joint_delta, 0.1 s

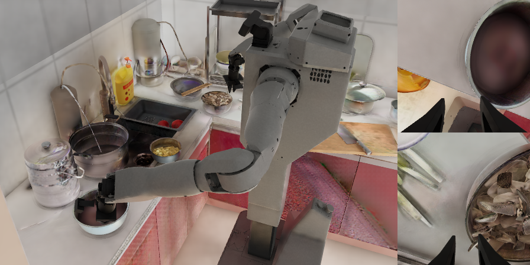R joints -22 -100 53 119 20 8 57, 364 -497 319, 7 -8 -99, 78 63 0, 23. L joints 66 98 -87 -91 132 48 -18, 457 663 371, 36 -16 -92, 46 -82 32, 36. Camera -241 1476 1434, 31 -76 -56, -93 -38 0

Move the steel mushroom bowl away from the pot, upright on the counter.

R513526515480524489485501 L500500500500500500500501
